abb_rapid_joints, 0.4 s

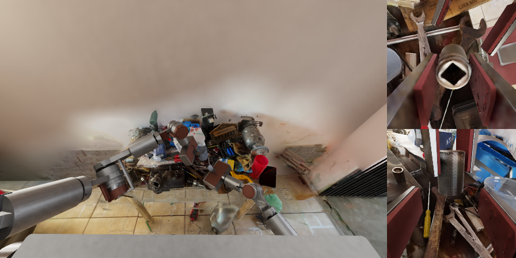R joints 107 -80 -118 -79 57 30 -58, 500 -51 157, 65 66 -38, 76 -62 20, 45. L joints -132 -102 148 -60 -48 78 51, 524 -16 172, -10 -40 -91, -97 25 0, 24. Torso joints 364. Base. Camera 61 0 881, 73 1 -68, 1 -100 -1
T_ROB_R: MoveAbsJ [106.8,-80.2,-118.0,-79.2,57.2,29.9,-57.6], vmax, fine, tool0;
T_ROB_R: g_MoveTo 44.8;
T_ROB_L: MoveAbsJ [-132.5,-101.6,147.6,-60.2,-48.1,77.5,50.7], vmax, fine, tool0;
T_ROB_L: g_MoveTo 23.8;
Set_torso [364.0];
Set_base [0.0,0.0,0.0];

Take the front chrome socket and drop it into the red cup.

T_ROB_R: MoveAbsJ [109.0,-81.9,-119.2,-75.4,57.9,28.5,-58.6], vmax, fine, tool0;
T_ROB_R: g_MoveTo 45.6;
T_ROB_L: g_MoveTo 8.6;
